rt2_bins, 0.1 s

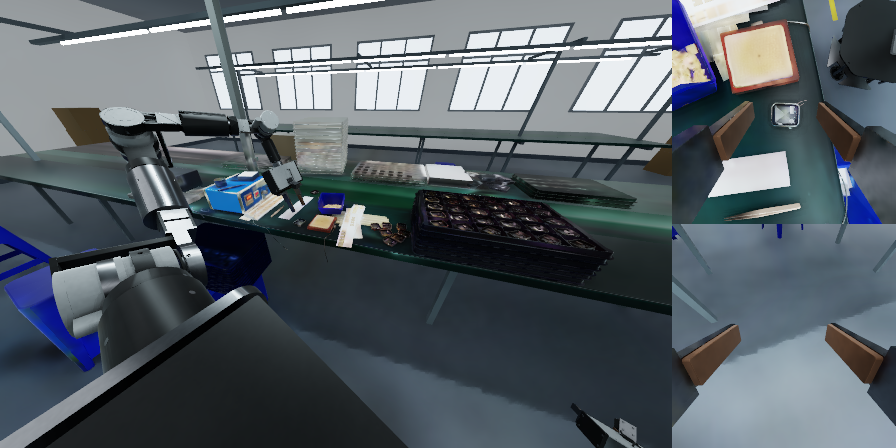R 711 -447 -343, 76 4 -65, 3 -100 -2, 74. L 535 592 86, 8 -41 -91, -98 -19 0, 56. Base. Head 40 33. Camera 114 36 438, 64 54 -54, 64 -77 0

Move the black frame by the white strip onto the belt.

0 128 128 128 128 128 128 0 128 128 121 128 128 128 67 128 128 128 128 128
